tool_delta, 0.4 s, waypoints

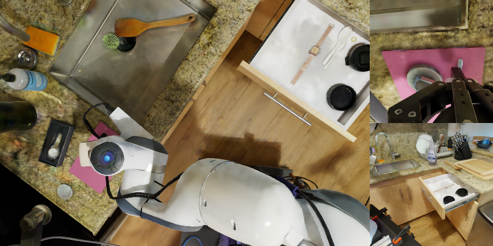R -317 820 -143, -30 95 -10, 72 16 -68, 1. Camera 850, -10 99 -7, 99 10 0

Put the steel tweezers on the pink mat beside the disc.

R500501500500499500499
